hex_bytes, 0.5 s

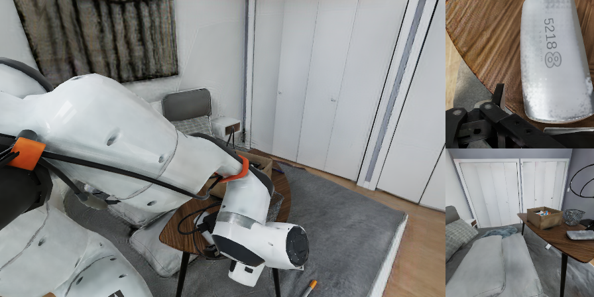R -25 568 496, -45 65 61, 82 2 58, 88. Camera 590, -1 44 90, 100 3 0

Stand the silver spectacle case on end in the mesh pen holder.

7FD7FE80C8107FF7F5821
